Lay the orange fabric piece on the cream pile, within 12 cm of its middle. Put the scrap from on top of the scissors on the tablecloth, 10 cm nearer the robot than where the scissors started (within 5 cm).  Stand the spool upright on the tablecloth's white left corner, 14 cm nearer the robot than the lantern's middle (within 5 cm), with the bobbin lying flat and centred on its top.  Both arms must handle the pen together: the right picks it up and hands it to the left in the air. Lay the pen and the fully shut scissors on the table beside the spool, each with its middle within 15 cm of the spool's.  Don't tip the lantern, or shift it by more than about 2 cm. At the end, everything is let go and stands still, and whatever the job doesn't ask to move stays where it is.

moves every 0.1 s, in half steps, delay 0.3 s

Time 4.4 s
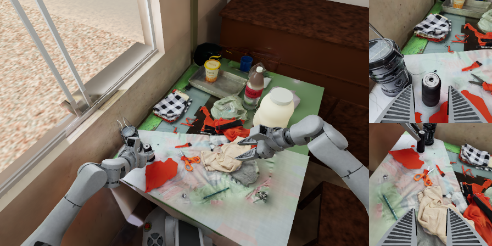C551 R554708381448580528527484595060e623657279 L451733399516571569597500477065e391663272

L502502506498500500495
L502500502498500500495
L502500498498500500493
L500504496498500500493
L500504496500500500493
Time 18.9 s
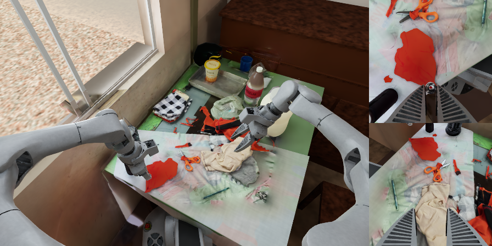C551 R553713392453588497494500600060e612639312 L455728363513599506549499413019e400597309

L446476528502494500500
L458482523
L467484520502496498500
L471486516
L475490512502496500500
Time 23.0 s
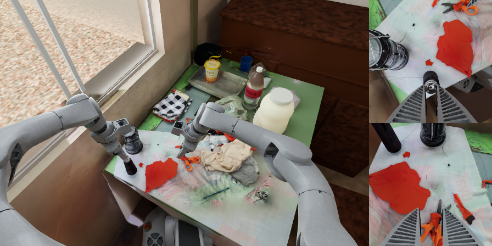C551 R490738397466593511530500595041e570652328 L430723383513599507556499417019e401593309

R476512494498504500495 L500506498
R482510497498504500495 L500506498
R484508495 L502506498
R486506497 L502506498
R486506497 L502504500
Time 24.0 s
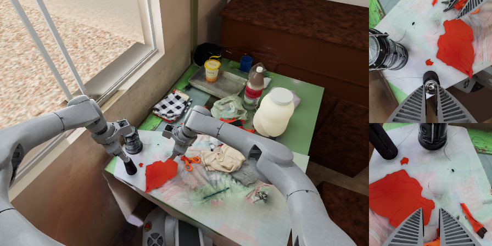C551 R481743397468594512535500594030e559654328 L430724383513599507556499417019e401594309

R500496504 L500500500500500500508
hold
hold
hold
hold
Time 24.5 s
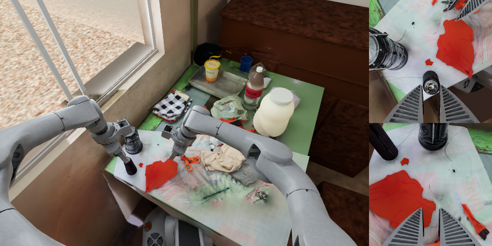C551 R480743397468594512536500593030e559654328 L430725383513599507555499417030e401594309

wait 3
R502522502 L500494500500500500505
R502542504 L498488500500500500505
R502548500 L498484498
R500544498 L496482498
R500532496 L488482493
R500522496 L483480489
R500512498500500500470 L479480487
R500506498500500500470 L477480486
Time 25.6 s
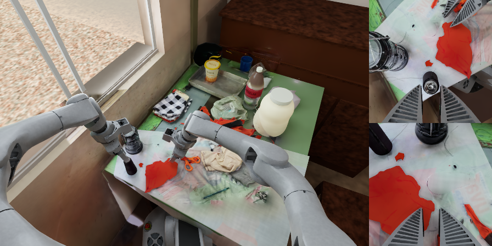C551 R481751398468594512536500593030e557656327 L430722383513599508555499417034e400593308

R502504498500500498490 L477480486
R502504498500500498490 L479480487
R500490498500500500490 L483484489
R500480496 L485488491
R500482498 L488494493
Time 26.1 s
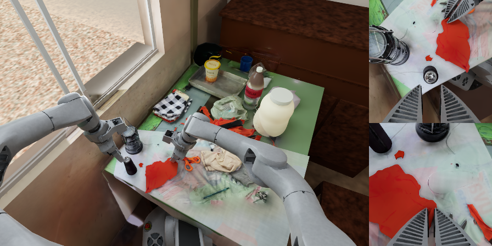C551 R480753397467594512536501593010e557657326 L426717380513599507555499417034e398590305

R496480500 L492496495
R496478500 L494498496
R494478500 L492498495
R496482500 L492498495e491504491
R496484498 L494498496
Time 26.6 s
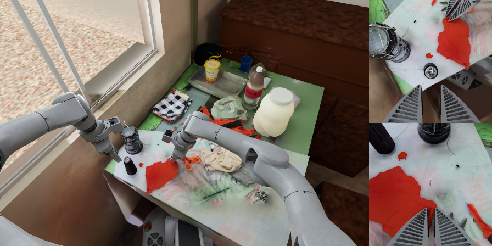C551 R480750396468594512536500593010e558656326 L424715379513599508555499417034e396589302

R498484498e507484509 L497502490
R498484500e505484508 L495502492
R500484506 L494500494
R496488502 L494500496
R498492500 L494500496
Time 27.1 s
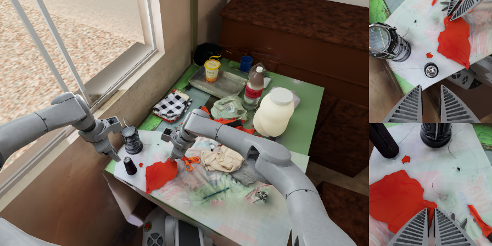C551 R480747395468594512536501593010e559654327 L423715379513599508555499417034e395590302

R498494500 L496500496
R498494500 L496500498
R498494500
R498494500
hold
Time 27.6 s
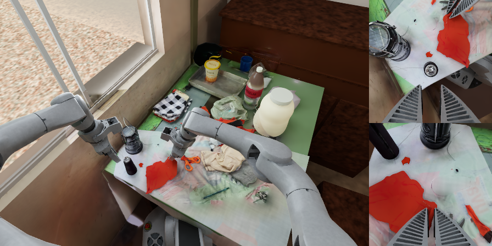C551 R480745396468594512536500593010e559653328 L423715378513599507555499417034e395590301

hold
hold
R494468496504506504490
R489438491505510508490
R491422479505512512490
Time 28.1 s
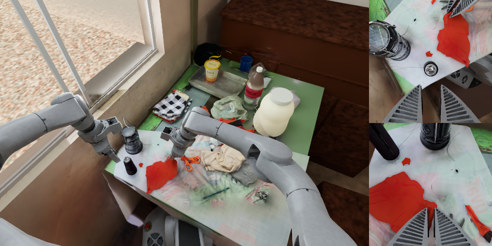C551 R479745396468594512536500593010e560653328 L423715378513599507555499417034e395590301

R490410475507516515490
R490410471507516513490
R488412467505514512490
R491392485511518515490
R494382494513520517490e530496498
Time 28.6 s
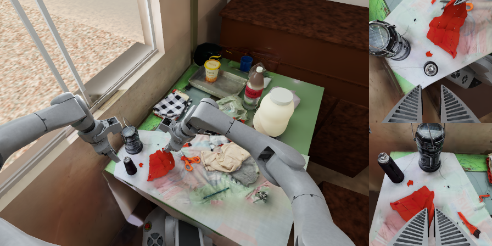C551 R475723394459589522546499589010e565655327 L423715378513599507555499417034e395590301

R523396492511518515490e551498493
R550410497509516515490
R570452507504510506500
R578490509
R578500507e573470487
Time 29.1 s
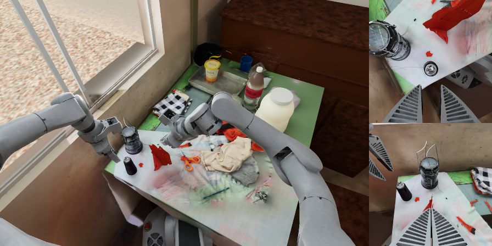C551 R475697389452580535558500581000e575653327 L423715378513599507555499417034e395590301

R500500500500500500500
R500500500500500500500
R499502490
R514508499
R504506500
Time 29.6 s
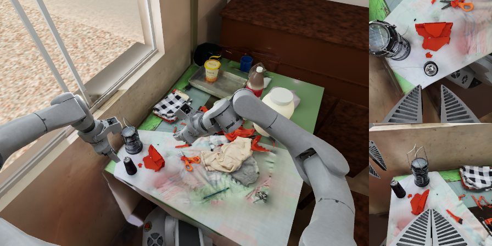C551 R486692390451579536560501580000e587649325 L423715378513599507555499417034e395590301

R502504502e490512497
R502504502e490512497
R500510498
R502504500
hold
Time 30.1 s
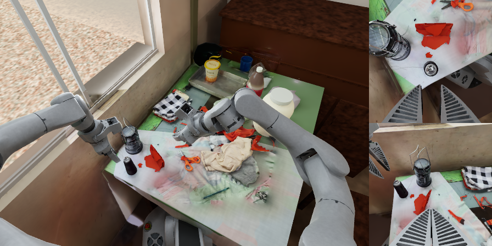C551 R487692389450579535559501580000e587650325 L423715378513599507555499417034e395590301

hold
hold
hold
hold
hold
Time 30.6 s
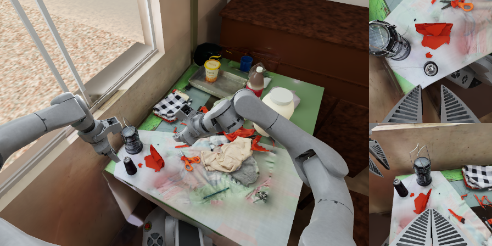C551 R487693389451580535560502580000e586651325 L423715378513599507555499417034e395590301

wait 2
R483520509498504498540
R467542518498510498540
R453552517496512498533
R451556517496512498511e469492514
R449556514496512498505e471486516
R470514522500508500500
R471522516498508498500
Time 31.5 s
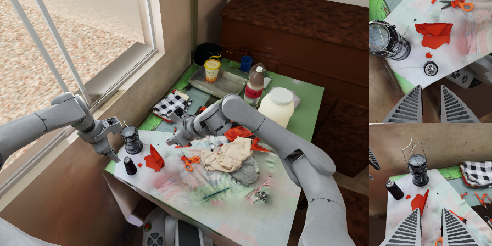C551 R481702392455582537565501576042e580653325 L423715378513599507555499417034e395590301

R465546516496510498500
R455558515496512498500e455502507
R469540508498508498500e476494506
R473530514500508498500
R473546512496510498500
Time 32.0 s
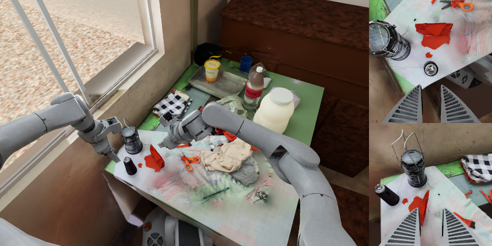C551 R473713396461584539572501570044e572653327 L423715378513599507555499417034e395590301

R471554510496510498500
R477546506498508498500
R482538501498506498500
R486534501498506498500
R490530501
